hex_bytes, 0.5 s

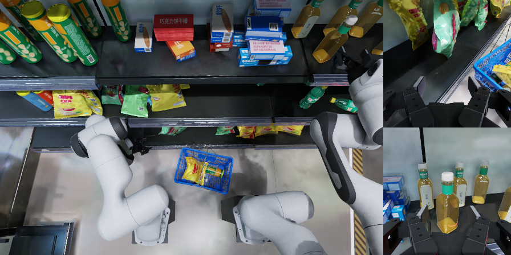R 513 550 471, 17 26 95, 98 0 -18, 62. L -310 1415 435, 66 59 46, 62 -8 -78, 65. Camera 1150, 0 93 36, 100 0 0

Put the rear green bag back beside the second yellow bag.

80080080080080080046180A7FC7F380680380E3A9
